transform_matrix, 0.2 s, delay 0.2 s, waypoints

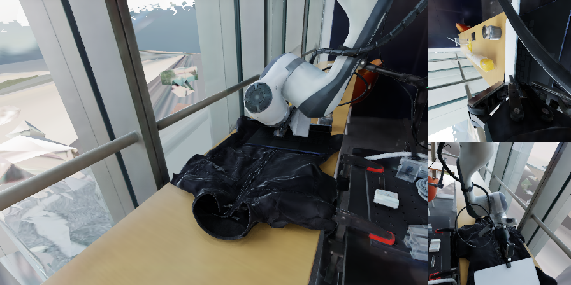R 566 -170 110, 6 -86 -50, -4 50 -87, 5. Camera 347 563 407, 55 -72 -44, -82 -56 -10
matrix: -0.998 -0.037 0.058 0.566 -0.068 0.499 -0.864 -0.170 0.003 -0.866 -0.500 0.110; gripper: 0.005

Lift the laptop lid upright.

matrix: -0.998 -0.038 0.056 0.567 -0.068 0.528 -0.847 -0.172 0.002 -0.849 -0.529 0.116; gripper: 0.000
